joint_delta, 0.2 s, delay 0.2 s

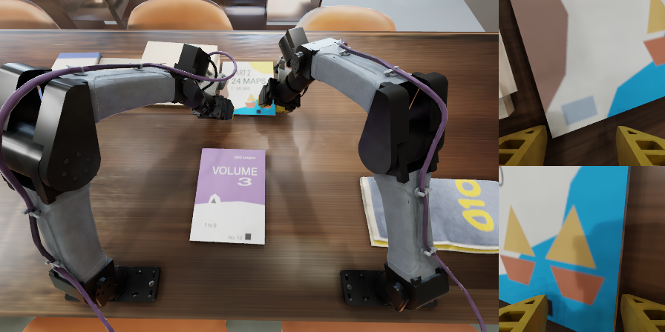R joints 21 144 123 -50 -18 25, 501 -59 22, 18 40 -90, 3 -92 -40, 46. L joints -20 127 90 -26 14 -11, 470 94 21, 33 -38 -87, -27 -92 29, 45. Camera 54 1 554, 41 1 -91, 1 -100 0

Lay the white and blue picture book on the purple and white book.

R517441448508482505499 L475436482483555499501
